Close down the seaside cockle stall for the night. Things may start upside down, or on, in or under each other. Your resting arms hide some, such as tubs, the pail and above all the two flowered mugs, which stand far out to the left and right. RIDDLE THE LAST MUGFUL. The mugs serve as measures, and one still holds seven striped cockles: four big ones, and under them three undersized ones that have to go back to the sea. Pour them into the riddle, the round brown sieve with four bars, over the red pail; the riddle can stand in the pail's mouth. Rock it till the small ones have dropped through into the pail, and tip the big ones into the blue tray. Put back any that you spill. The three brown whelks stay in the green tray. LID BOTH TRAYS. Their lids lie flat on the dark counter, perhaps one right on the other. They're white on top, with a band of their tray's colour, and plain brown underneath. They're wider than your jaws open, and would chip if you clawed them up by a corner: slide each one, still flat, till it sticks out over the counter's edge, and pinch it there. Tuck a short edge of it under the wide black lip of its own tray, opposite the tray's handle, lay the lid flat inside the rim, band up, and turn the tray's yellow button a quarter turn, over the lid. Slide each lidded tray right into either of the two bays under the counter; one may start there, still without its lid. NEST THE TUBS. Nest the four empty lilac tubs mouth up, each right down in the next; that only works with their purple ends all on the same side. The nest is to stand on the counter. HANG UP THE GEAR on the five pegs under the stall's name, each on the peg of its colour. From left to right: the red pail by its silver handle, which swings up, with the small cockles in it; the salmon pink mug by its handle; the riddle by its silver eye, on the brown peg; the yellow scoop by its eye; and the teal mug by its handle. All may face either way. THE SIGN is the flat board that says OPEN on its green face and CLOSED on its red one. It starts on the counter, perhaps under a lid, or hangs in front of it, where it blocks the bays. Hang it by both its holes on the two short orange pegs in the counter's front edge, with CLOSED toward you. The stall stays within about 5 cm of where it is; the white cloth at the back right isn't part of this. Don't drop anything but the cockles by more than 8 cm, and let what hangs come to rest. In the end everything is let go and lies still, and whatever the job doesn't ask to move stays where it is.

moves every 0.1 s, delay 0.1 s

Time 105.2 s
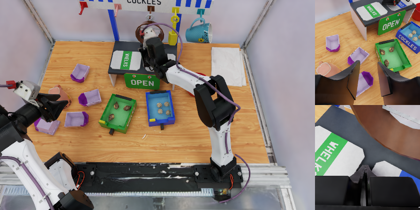C563 R491680408459539582590502544000 L424650332550521584586501448035

R501500504
R502500502
hold
hold
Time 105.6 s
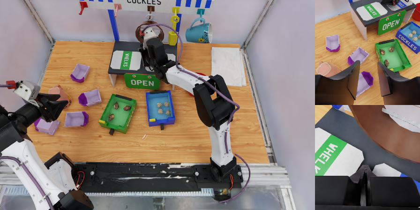C563 R491680409458537583590501545000 L424650332550521584586501448035

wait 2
R498500499
R494500498
R489500499
R484500499
R480501500
R478501501
